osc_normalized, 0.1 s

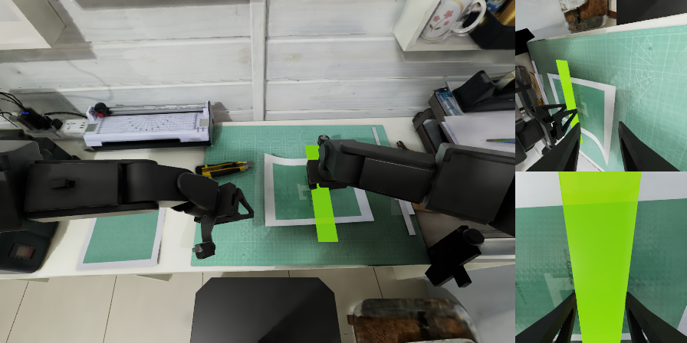R 497 -149 28, 0 1 -100, 1 -100 -1, 49. L 382 61 120, -3 -64 -77, 5 77 -64, 39. Base. Camera 217 26 614, 49 0 -87, 0 -100 -1

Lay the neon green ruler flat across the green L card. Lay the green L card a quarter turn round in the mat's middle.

[0.005, -0.005, -0.004, -0.002, -0.001, -0.004, 0.14, 0.000, -0.001, 0.002, 0.000, 0.000, 0.000, 0.21, 0.000, 0.000, 0.000]
